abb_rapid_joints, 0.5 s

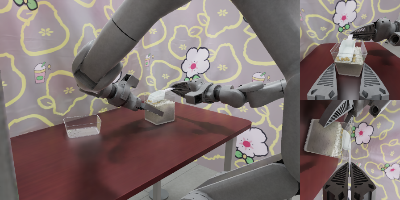R joints -97 -24 -7 -121 -82 -23 -13, 449 -290 138, 99 -6 -8, 9 17 98, 5. L joints 12 21 59 -64 -19 2 -56, 472 -171 53, -8 -86 -50, -100 9 0, 106. Camera -353 692 438, 67 -69 -27, -72 -70 0
T_ROB_R: MoveAbsJ [-97.2,-23.7,-6.9,-120.7,-81.5,-23.2,-12.7], vmax, fine, tool0;
T_ROB_R: g_MoveTo 5.5;
T_ROB_L: MoveAbsJ [11.5,20.9,59.0,-64.2,-18.8,1.9,-56.4], vmax, fine, tool0;
T_ROB_L: g_MoveTo 106.4;

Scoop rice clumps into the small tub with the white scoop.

T_ROB_R: MoveAbsJ [-98.7,-27.0,-2.7,-120.8,-77.4,-18.9,-13.5], vmax, fine, tool0;
T_ROB_R: g_MoveTo 0.0;
T_ROB_L: g_MoveTo 65.3;
